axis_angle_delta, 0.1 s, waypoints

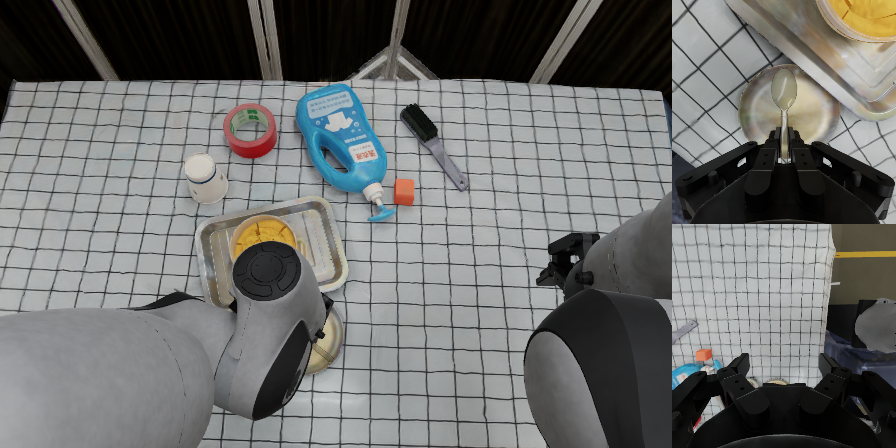R 326 -242 308, -2 0 -100, -100 -4 2, 85. L 329 37 39, -6 -9 -99, 83 -56 0, 8. Camera 217 -6 834, 37 1 -93, 6 -100 1

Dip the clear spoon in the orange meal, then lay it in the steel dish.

left position: 0.3 -0.4 -0.5; rotation: -0.42 -0.01 -0.91 0.2; gripper: 0.0
